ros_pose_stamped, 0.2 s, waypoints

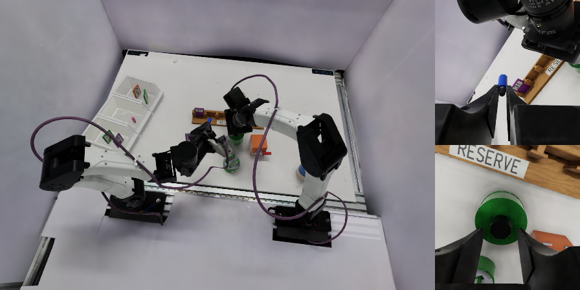R 314 -39 64, 42 14 -90, 32 -95 0, 42. L 232 68 213, 91 -40 -7, -30 -54 -79, 11. Camera -198 5 891, 47 3 -88, 11 -99 2
right_pose: {position: {x: 0.3136, y: -0.0387, z: 0.0637}, orientation: {x: -0.961, y: -0.159, z: -0.226, w: 0.035}}
right_gripper: {position: 0.0421}
left_pose: {position: {x: 0.2321, y: 0.0676, z: 0.2133}, orientation: {x: -0.577, y: 0.449, z: -0.661, w: 0.166}}
left_gripper: {position: 0.0113}

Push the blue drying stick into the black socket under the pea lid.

right_pose: {position: {x: 0.3181, y: -0.0378, z: 0.0616}, orientation: {x: -0.959, y: -0.154, z: -0.234, w: 0.036}}
right_gripper: {position: 0.0424}
left_pose: {position: {x: 0.2320, y: 0.0677, z: 0.2133}, orientation: {x: -0.577, y: 0.449, z: -0.662, w: 0.166}}
left_gripper: {position: 0.0000}
